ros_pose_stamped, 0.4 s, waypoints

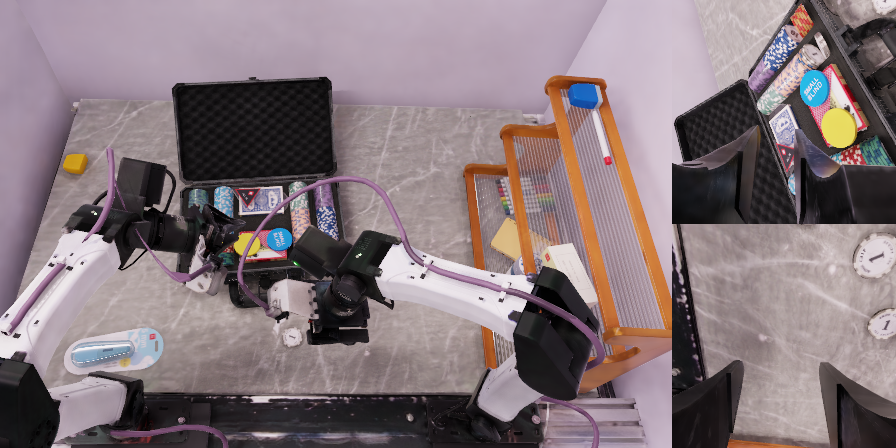R 146 -59 98, -4 22 -97, 99 12 -1, 54. L 271 128 197, 15 -85 -51, -56 35 -75, 24. Camera -166 1 953, 52 -5 -86, -1 -100 5
right_pose: {position: {x: 0.1465, y: -0.0586, z: 0.0983}, orientation: {x: -0.661, y: -0.742, z: -0.070, w: 0.089}}
right_gripper: {position: 0.0543}
left_pose: {position: {x: 0.2714, y: 0.1284, z: 0.1971}, orientation: {x: 0.293, y: -0.818, z: 0.488, w: 0.080}}
left_gripper: {position: 0.0245}

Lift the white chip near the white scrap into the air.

right_pose: {position: {x: 0.1529, y: 0.0045, z: 0.0999}, orientation: {x: -0.625, y: -0.770, z: -0.083, w: 0.102}}
right_gripper: {position: 0.0542}
left_pose: {position: {x: 0.2471, y: 0.1440, z: 0.2204}, orientation: {x: 0.357, y: -0.781, z: 0.478, w: 0.183}}
left_gripper: {position: 0.0258}
